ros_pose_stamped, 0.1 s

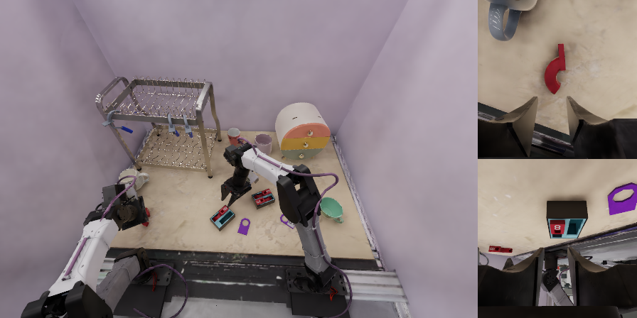R 263 22 86, -24 23 -94, -68 -74 0, 33. L 176 371 60, 43 20 -88, 42 -91 0, 40. Camera -91 -47 801, 63 4 -78, 4 -100 -1
right_pose: {position: {x: 0.2634, y: 0.0218, z: 0.0858}, orientation: {x: -0.918, y: 0.359, z: 0.155, w: 0.062}}
right_gripper: {position: 0.0334}
left_pose: {position: {x: 0.1762, y: 0.3713, z: 0.0604}, orientation: {x: -0.946, y: -0.208, z: -0.241, w: 0.054}}
left_gripper: {position: 0.0402}

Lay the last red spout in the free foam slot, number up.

right_pose: {position: {x: 0.2632, y: 0.0217, z: 0.0857}, orientation: {x: -0.918, y: 0.359, z: 0.156, w: 0.062}}
right_gripper: {position: 0.0331}
left_pose: {position: {x: 0.1876, y: 0.3776, z: 0.0463}, orientation: {x: -0.937, y: -0.208, z: -0.277, w: 0.042}}
left_gripper: {position: 0.0400}
